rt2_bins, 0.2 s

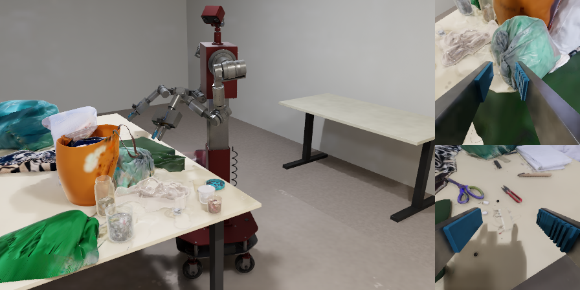R 525 -376 108, 76 0 -65, 0 -100 0, 74. L 356 306 187, 48 56 -68, 76 -65 1, 30. Base. Head 51 47. Camera 370 2247 843, -16 -93 -34, -99 17 0

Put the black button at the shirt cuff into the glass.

0 128 128 128 128 128 128 0 128 128 128 128 128 128 150 132 121 128 128 128
